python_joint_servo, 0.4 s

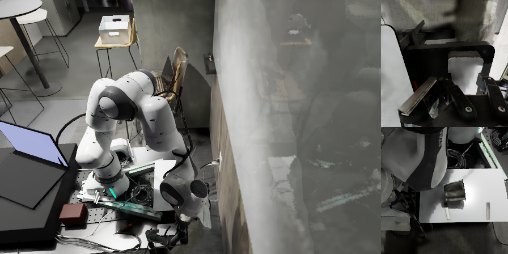R joints -6 22 -24 -146 3 153 148, 309 -225 21, -26 1 -97, -1 -100 0, 45. Camera 341 -699 1103, 4 73 -69, 100 -6 0
arm.servo_j([-0.101, 0.384, -0.419, -2.552, 0.055, 2.673, 2.589])
arm.gripper.move(0.045)

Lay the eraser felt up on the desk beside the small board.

arm.servo_j([-0.107, 0.408, -0.415, -2.532, 0.069, 2.677, 2.565])
arm.gripper.move(0.004)
